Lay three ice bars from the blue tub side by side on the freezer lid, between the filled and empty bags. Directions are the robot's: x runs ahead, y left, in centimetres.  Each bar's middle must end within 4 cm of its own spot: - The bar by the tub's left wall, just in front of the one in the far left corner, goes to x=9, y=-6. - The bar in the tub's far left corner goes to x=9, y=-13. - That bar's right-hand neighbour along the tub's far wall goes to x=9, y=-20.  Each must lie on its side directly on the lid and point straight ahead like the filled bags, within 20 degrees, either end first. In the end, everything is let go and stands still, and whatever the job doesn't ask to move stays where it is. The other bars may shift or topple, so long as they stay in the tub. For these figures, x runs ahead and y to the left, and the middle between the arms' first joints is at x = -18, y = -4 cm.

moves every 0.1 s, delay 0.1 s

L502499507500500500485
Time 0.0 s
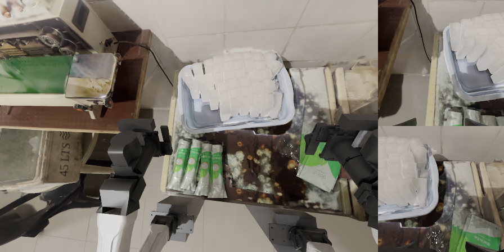C572 R579635271506566575600500492074 L451634275504567574600499495074

L503498514500500499485
L506497528501500499495
L508501539500499498507
L510504538
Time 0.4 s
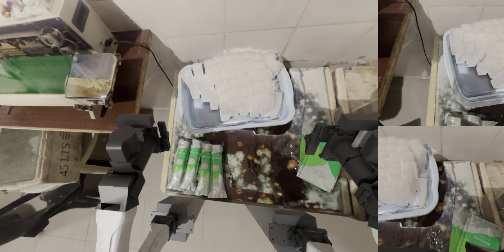C572 R579635271506566575600500492074 L452632281505565576600499495058

L512505540500499497500
L512503541500499497500
L511503542501499497500
L512505544501499497500
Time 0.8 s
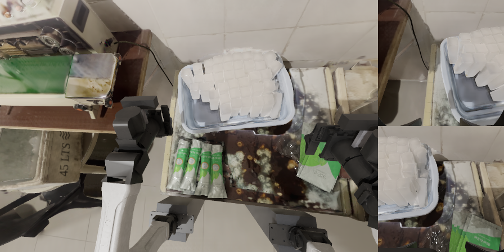C572 R579635271506566575600500492074 L454632292506565576600497494058

L513509543500499497500
L513510542500499497500
L513512543500499497500
L512514543499499497500
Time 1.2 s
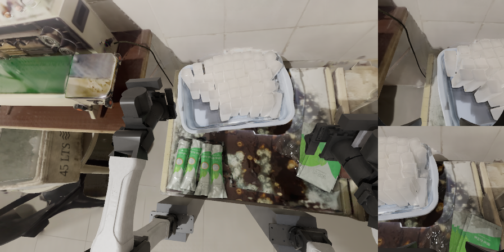C572 R579635271506566575600500492074 L458632307508563577600495494058

L512514541499499497500
L513517542499499497500
L514520541499499497500
L514521540499499497500
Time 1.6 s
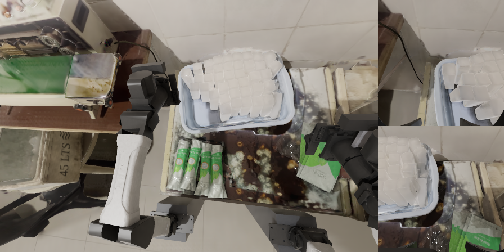C572 R579635271506566575600500492074 L460634319508562578600494495058

L514523540499499497500
L513524539499499497500
L513524537499499497500
L510522526498500497500
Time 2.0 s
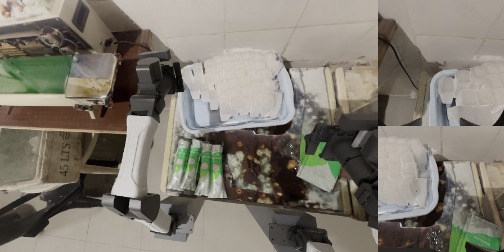C572 R579635271506566575600500492074 L463637332509560579600492495058

L510522521497500497500
L509521518497500498500
L509521517497500498500
L509525513496500498500
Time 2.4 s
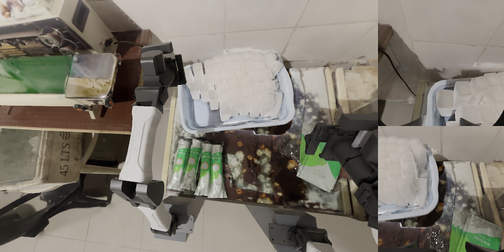C572 R579635271506566575600500492074 L464638341510557581599490495058

L509527510495500498500
L508525509495500498500
L508522506495500498500
L507522505495500498500
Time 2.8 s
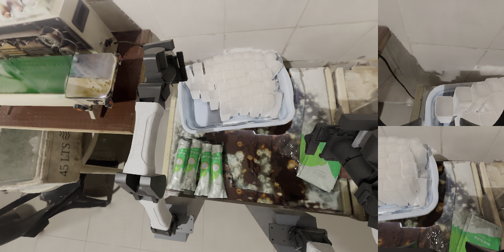C572 R579635271506566575600500492074 L465640344510557582599490495058

L508524504494500499500
L508526505494501499500
L508528503493501499500
L507528499492501499500
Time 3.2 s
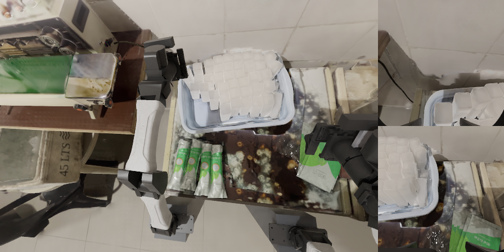C572 R579635271506566575600500492074 L466640347510555583599489495058

L506526498492500499500
L506525496492500499500
L505526495492501499500
L505528494491501499500
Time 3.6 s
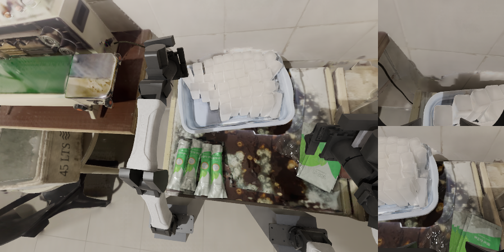C572 R579635271506566575600500492074 L466640348510554583599489495058

L505528494491501499500
L505527494492501499500
L505520495494501499500
L504510496497501500500
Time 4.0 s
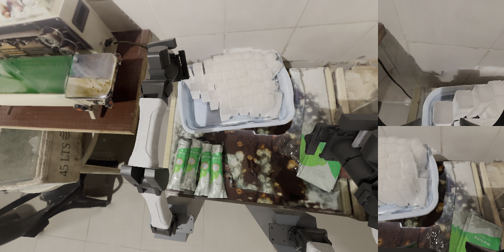C572 R579635271506566575600500492074 L466645347510559580599488496058

L502505498
L500504498
L499503499
L499502499
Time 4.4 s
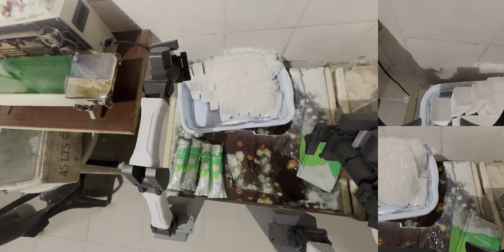C572 R579635271506566575600500492074 L467647346511560579599488495058

L499498500
L499497501
L499494502
L499494502
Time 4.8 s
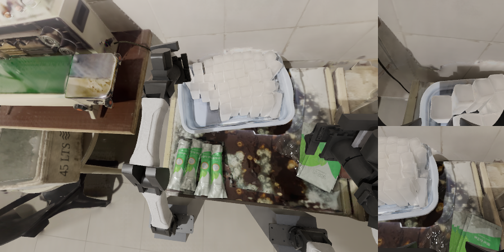C572 R579635271506566575600500492074 L467648345511561578599488495058

L499494502
L499494502
L501494503
L503494504501501500500
L503494505
L503496506
L503510505
L502521505
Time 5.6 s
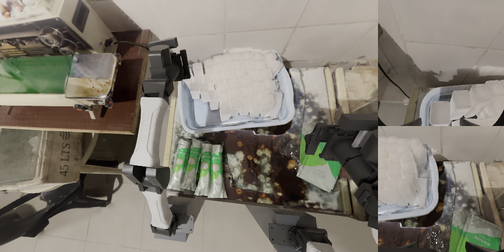C572 R579635271506566575600500492074 L468644348511558581599488495058

L502530505497501500500
L503534507
L503528507
L502522509
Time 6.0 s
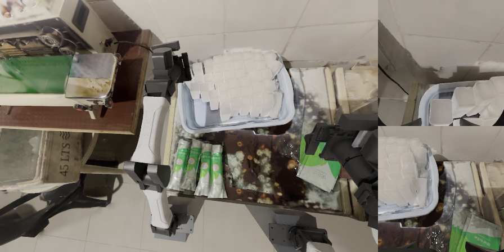C572 R579635271506566575600500492074 L468652347511562578599488495058

L502518511
L502519511
L502516509
L502515510
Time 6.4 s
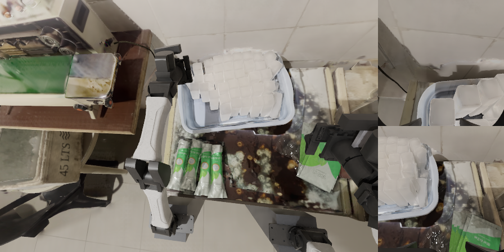C572 R579635271506566575600500492074 L468655348512562578599488495058

L502515510
L502517509
L501519508
L501518507
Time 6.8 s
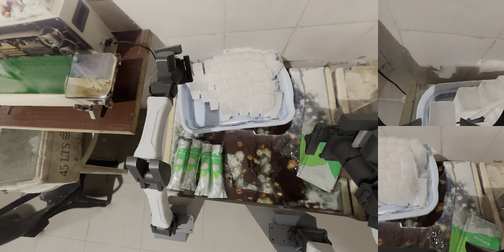C572 R579635271506566575600500492074 L468657350512560579599488495058

L501517507
L501516507
L501515506
L501513505
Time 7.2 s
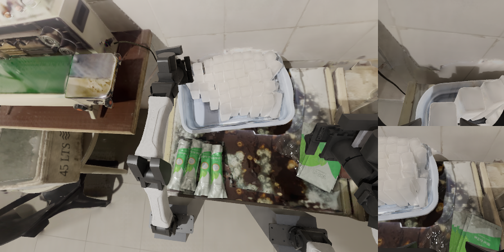C572 R579635271506566575600500492074 L468658350512560579599488495058

L501512504
L501512504
L501512504
L501511504
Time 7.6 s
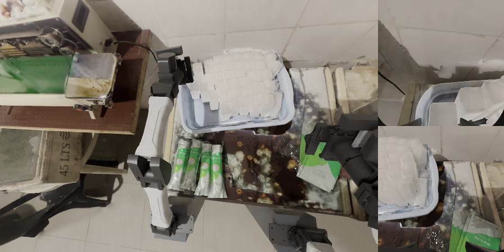C572 R579635271506566575600500492074 L468659351512560579599488495058

L501510504
L500507502
L500503501
hold
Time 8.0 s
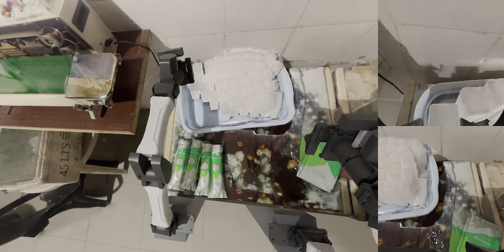C572 R579635271506566575600500492074 L468662351512561579599487495058

L500498501
hold
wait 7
L500498500500500500460
L500498500500500500460
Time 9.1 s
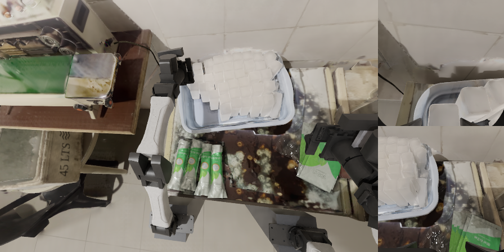C572 R579635271506566575600500492074 L469662351512560579599487494052

L500498500500500501460
L499499500500499501461
L499499500500499501461
L499499500500499501461
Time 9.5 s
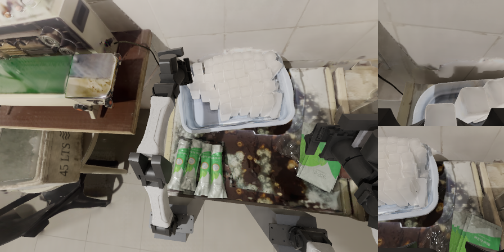C572 R579635271506566575600500492074 L469662352513560579599487494040

L499493501501499500490
L499487501503500500490
L500469501507500499490
L500451501511500499490
L499428501517501501490
L499428501516501501490
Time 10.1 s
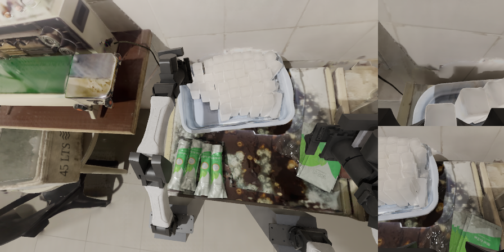C572 R579635271506566575600500492074 L469662352513560579599487494040

L499407500521503503490
L500414500520503502490
L501424501518502502490
L501412500521504506490
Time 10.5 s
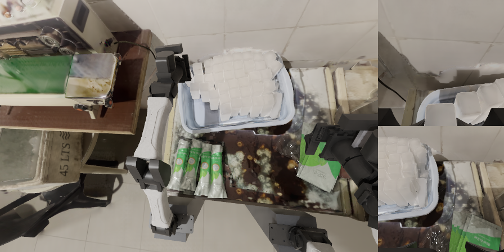C572 R579635271506566575600500492074 L468653352513556582599491491040

L501421501519503505490
L501426500517503504490
L500409497521504507490
L498417495519503506490
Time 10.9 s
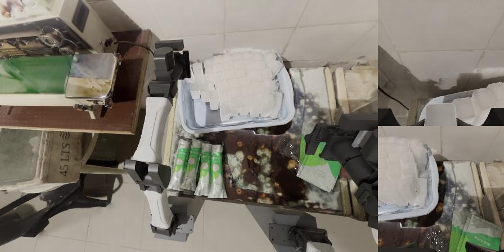C572 R579635271506566575600500492074 L469646353514550585599497485040

L498424494516502504490
L498418492517504509490
L498428492515503508490
L498423489517505513490
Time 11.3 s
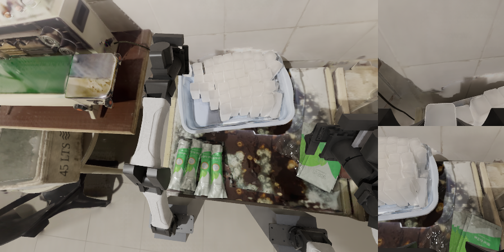C572 R579635271506566575600500492074 L469634354515543589598506481040

L498431484515506517490
L497431480515507522490
L497434473514508525490
L497438468514508526490
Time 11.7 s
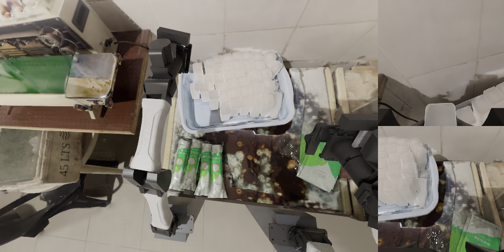C572 R579635271506566575600500492074 L470628352515542590593524473040

L497448461511508527490
L498457459510508527490
L499461457509508527490
L499462454508508527490
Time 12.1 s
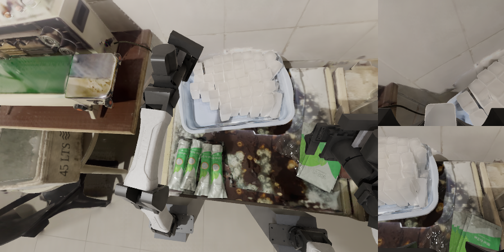C572 R579635271506566575600500492074 L471625340515547587580546462040

L497459467510506519490
L497459465509506519490
L496463460508506520490
L494469464506504517490
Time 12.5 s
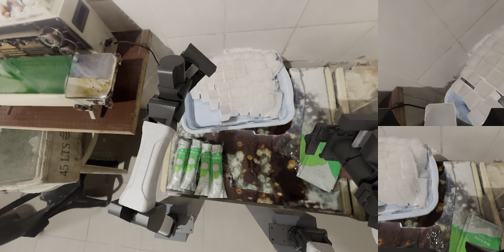C572 R579635271506566575600500492074 L474622331514548586565561455040

L498471459505505518490
L500472457504506520490
L496476461503504517490
L498477457503505518490
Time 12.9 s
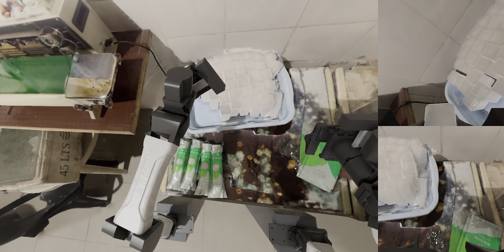C572 R579635271506566575600500492074 L477620320513552584550570449040

L498478455503506519490
L494481459502505517490
L498482457501506518490
L498484456502507519490
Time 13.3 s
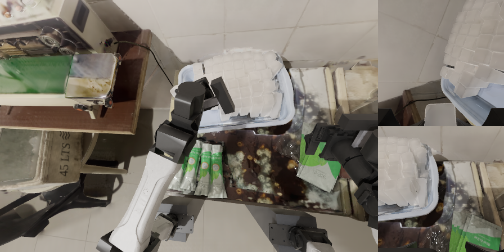C572 R579635271506566575600500492074 L481618311513555582534576444040

L495487460501505517490
L498490457501506518490
L498491456501506519490
L495492460501505517490
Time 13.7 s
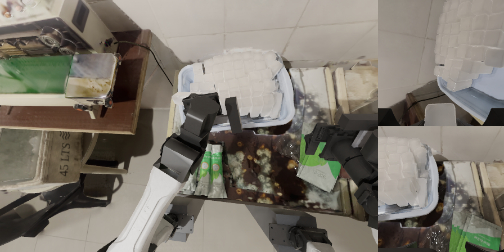C572 R579635271506566575600500492074 L485619300511559580515578440040

L498494458500506518490
L497496458501507518490
L495497461501505517490
L498501459500507517490
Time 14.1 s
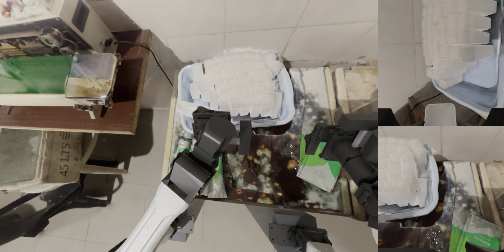C572 R579635271506566575600500492074 L491622289511564576496577436040

L498501460501507517490
L496502463501506516490
L497505462501507516490
L498506463501507516490
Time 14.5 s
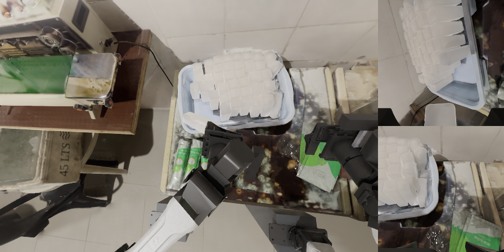C572 R579635271506566575600500492074 L496626279510568573477573435040

L497506464501506516490
L499509465501507516490
L500511467501507516490
L498512469501507516490
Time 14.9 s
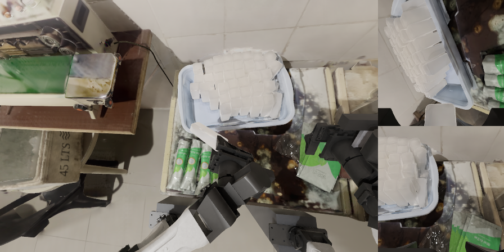C572 R579635271506566575600500492074 L502631269508571570462567436040

L501514471500508516490
L503518473500508516490
L503519477500508516490
L506525478499509517490
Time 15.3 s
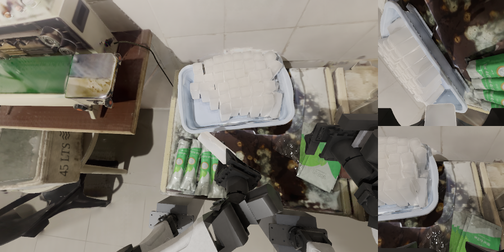C572 R579635271506566575600500492074 L508636260508574567446560440040

L508526480499510518490
L507522483500509517490
L510522484500510517490
L512523485500511517490
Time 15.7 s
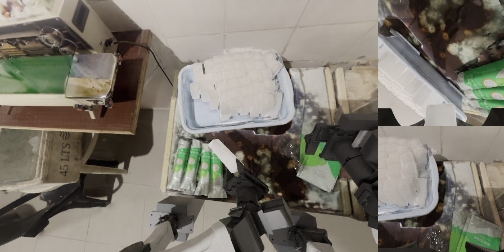C572 R579635271506566575600500492074 L516646252506579562430547446040

L510519488500511515490
L514518489499512514490
L518517490499513514490
L519515492499513512490
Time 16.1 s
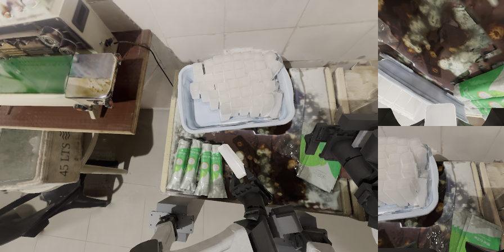C572 R579635271506566575600500492074 L522655248501581559418534454040

L524516492498514511490
L527516494497515510490
L527513496497514508490
L526518497496517509490
